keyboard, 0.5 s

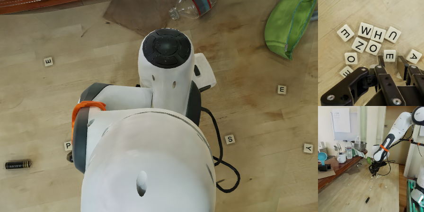R 11 876 240, 0 100 0, -92 0 40, 27. Camera 893, 0 96 28, 100 0 0

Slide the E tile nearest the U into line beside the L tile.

> a1 f2
